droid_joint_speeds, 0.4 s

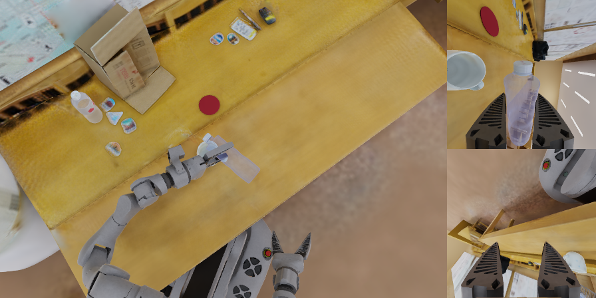R joints -105 -51 50 -168 -52 71 70, 359 -251 141, 76 5 -64, -28 92 -26, 119. L joints 77 31 -5 -139 -139 8 54, 552 76 209, 76 -58 -30, 26 -15 95, 81. Camera 210 -47 1533, 25 10 -96, 36 -93 0

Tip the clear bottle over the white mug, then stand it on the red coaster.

[0.00, 0.00, 0.00, 0.00, 0.00, 0.00, 0.00, 0.01, -0.49, 0.24, 0.33, 0.35, 0.74, 0.46, -0.25, 0.66]
